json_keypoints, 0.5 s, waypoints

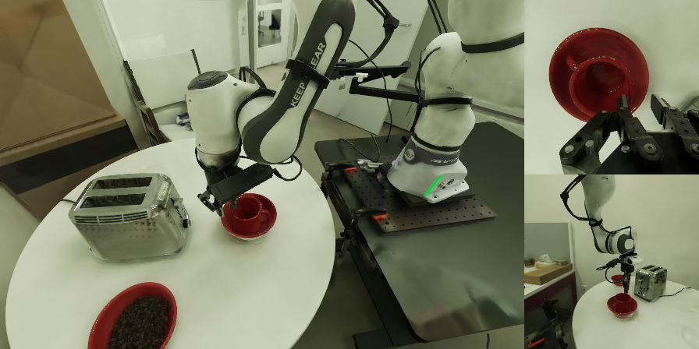R 567 29 108, 0 0 -100, 87 49 0, 34. Camera 541 436 584, -12 -74 -66, -99 17 0
{"arm": {"points": [567.1, 29.1, 228.3, 543.4, 15.9, 108.3, 590.8, 42.5, 108.3]}}

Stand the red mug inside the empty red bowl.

{"arm": {"points": [559.8, 30.6, 310.2, 533.0, 16.3, 190.9, 580.5, 43.2, 189.5]}}
